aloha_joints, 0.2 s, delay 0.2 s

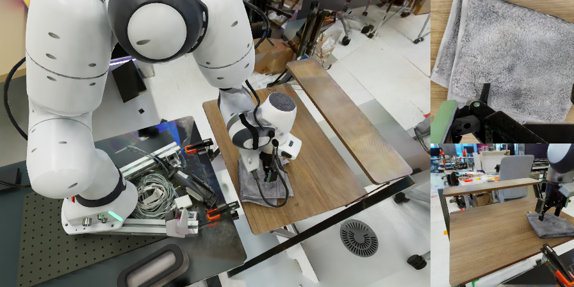R joints 3 28 -4 -136 2 164 -2, 494 -10 50, 0 -1 -100, 1 100 -1, 88. Camera 209 -374 833, 17 55 -82, 96 -29 0
[0.061, 0.494, -0.071, -2.367, 0.038, 2.869, -0.029, 1.00]

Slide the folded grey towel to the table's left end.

[0.025, 0.620, -0.037, -2.302, 0.049, 2.928, -0.053, 1.00]
